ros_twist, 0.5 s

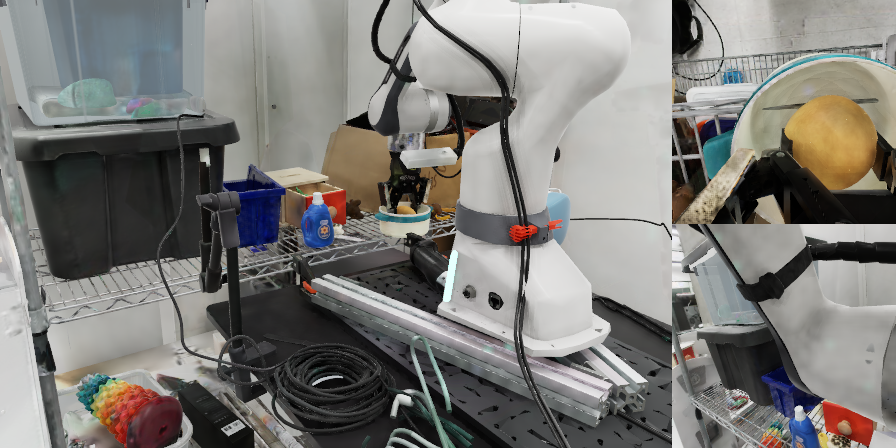R 581 -256 36, 0 0 -100, 0 100 0, 55. Camera -555 552 457, 84 -46 -30, -48 -88 0

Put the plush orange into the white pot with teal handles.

twist: {linear: {x: 0.000, y: 0.000, z: 0.000}, angular: {x: 0.00, y: 0.00, z: 0.00}}
gripper: {position: 0.075}
